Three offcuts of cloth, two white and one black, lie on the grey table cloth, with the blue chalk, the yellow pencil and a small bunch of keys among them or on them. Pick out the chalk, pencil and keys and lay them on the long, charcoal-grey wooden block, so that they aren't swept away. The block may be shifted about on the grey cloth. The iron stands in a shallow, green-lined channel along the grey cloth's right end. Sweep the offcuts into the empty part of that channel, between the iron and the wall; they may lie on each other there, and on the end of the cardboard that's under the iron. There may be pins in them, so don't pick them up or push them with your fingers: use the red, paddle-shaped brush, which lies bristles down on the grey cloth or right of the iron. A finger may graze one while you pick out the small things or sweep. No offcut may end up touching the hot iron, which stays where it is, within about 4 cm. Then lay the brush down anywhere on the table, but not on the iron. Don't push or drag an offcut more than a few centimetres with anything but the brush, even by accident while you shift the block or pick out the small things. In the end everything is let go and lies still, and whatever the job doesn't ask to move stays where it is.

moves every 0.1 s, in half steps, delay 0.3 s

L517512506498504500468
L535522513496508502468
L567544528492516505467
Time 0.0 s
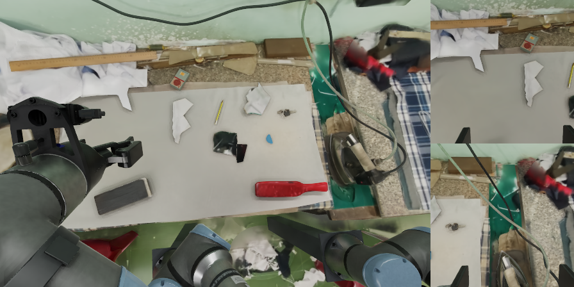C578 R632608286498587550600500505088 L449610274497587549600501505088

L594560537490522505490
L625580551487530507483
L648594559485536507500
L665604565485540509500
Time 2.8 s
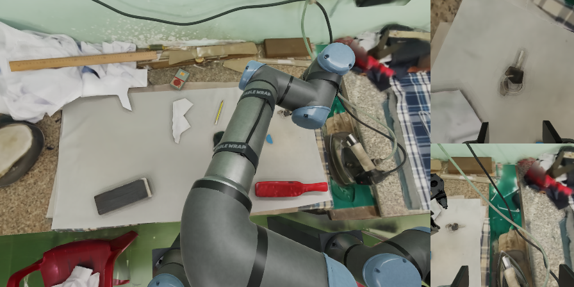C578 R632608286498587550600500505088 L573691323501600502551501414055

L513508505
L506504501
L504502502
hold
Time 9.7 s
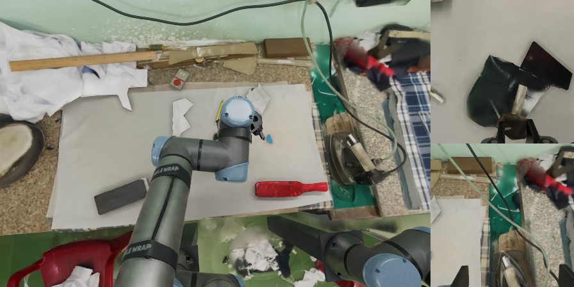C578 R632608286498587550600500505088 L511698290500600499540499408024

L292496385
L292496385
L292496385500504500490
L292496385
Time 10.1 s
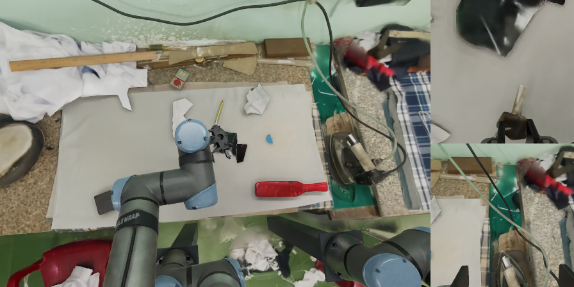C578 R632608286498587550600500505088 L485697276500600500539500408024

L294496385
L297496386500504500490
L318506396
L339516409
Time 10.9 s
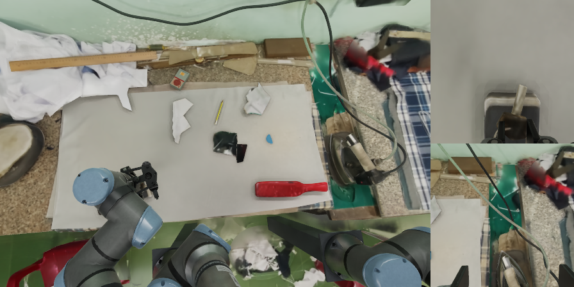C578 R632608286498587550600500505088 L437697250500600500536500407024

L489538495
L496524496
L498514498500502500518
L500506500500502500518
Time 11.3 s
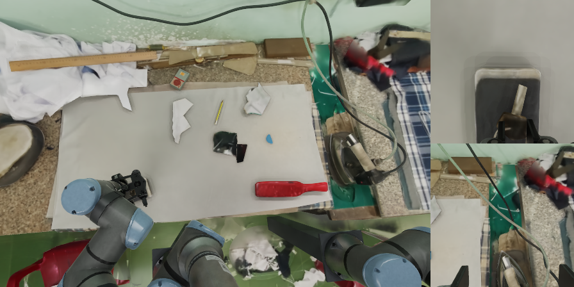C578 R632608286498587550600500505088 L430704246500600500536500407024

L500502500500502500518
L500500500500500500518
L500500500500500500513
hold
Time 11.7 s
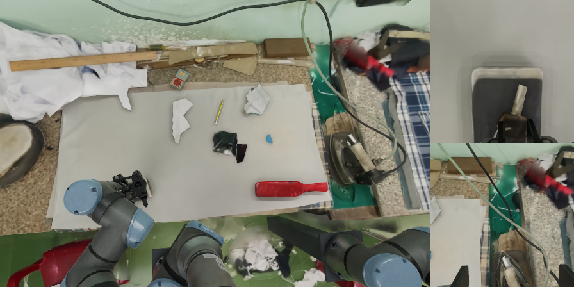C578 R632608286498587550600500505088 L430706246500600500535500406027

hold
L508478503
L515458507
L554446523500486500500
L588440538500474500500
L634454556500458500513
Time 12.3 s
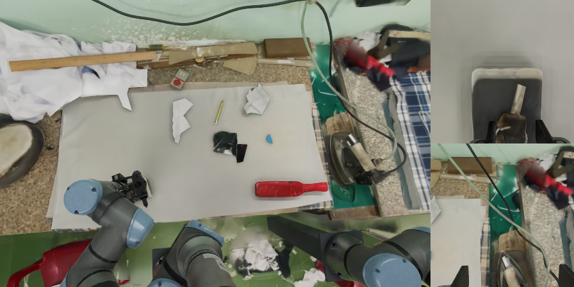C578 R632608286498587550600500505088 L430706246500600500535499406042

L669468569500446500513
L692480577500438502513
L706488581500432502513
L713492583500430500500
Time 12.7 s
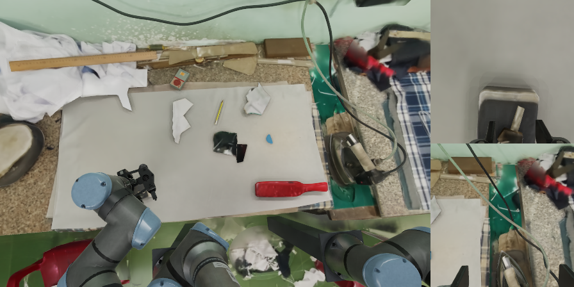C578 R632608286498587550600500505088 L439699250501600499544499410042

L715494584502428500500
L717496584502428500500
L719496584502428500500
L719498584500428500500
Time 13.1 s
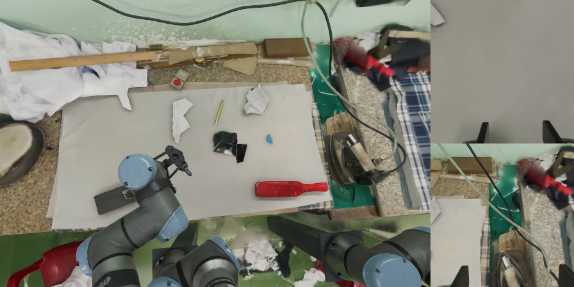C578 R632608286498587550600500505088 L463698260500600499567499425055

L721498584500428500500
L721498586500430500500
L721498586500430500500
L721498586500430500500
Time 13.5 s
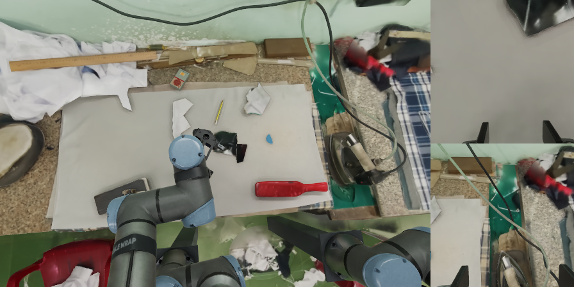C578 R632608286498587550600500505088 L489697271500600500586500449055

L721498586500428500500
L721500584500428500500
L721500584500428500500
L706500577500432500500
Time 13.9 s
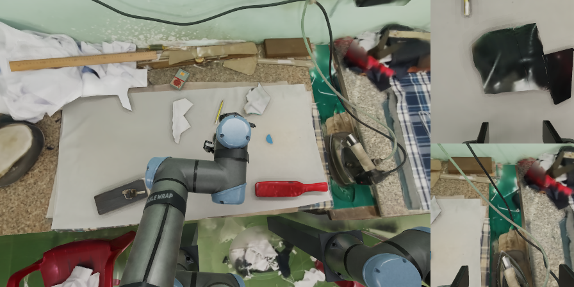C578 R632608286498587550600500505088 L515697281500600500597500476055

L692500573500438500500
L658500560500448500500
L629500548500458500500
L587500532500472500500
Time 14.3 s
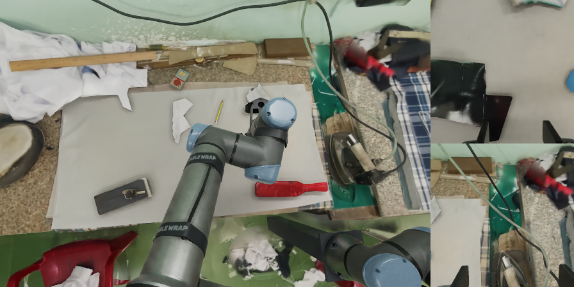C578 R632608286498587550600500505088 L540697292500600500600500506055

L554500519500484500500
L529500509500492500500
L514500505
L508500501
